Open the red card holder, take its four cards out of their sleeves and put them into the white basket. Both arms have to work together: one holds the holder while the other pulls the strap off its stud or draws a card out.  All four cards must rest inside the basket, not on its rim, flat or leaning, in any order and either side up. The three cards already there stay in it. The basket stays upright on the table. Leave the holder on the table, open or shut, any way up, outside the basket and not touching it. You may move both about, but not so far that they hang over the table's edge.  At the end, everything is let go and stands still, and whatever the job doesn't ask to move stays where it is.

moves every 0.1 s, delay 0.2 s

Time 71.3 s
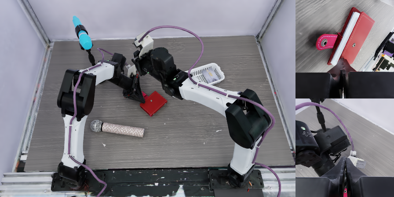C561 R482686396435523572574500567000 L492736377574566489566425492000

R504505496497500497500 L499502501
R503502497 L499502500
R501498498 L499502500
R500495499 L499502501
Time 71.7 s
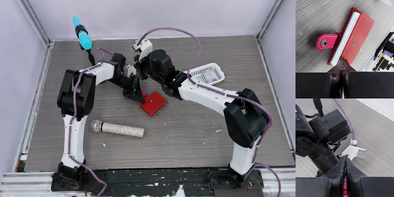C561 R483691395437531571574499567000 L492736377574566489566425492000

R500493500 L499502501
R500492501 L499502501
R500492501 L499502501
R509495491495503505514 L499502501
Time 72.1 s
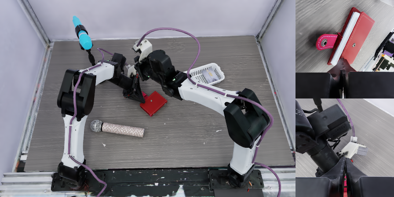C561 R484693394437533570574499567000 L492736377574566489566425492000

R518498481488506508506 L499502501
R527505472482510511505 L499502500
R531512468478511512500 L499502501
R531521470476512512500 L499495501
R530530472475513511505 L499489501
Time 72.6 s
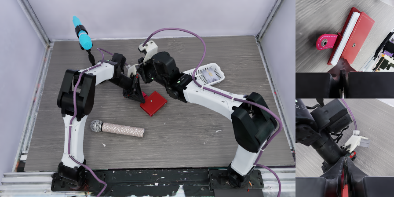C561 R488691389438535570577510563002 L492736377574566489566425492000

R529536472474513511505 L499484500
R528537471473513511505 L499480501
R527536472474513512500 L499480502
R526533473474513513500 L500480501
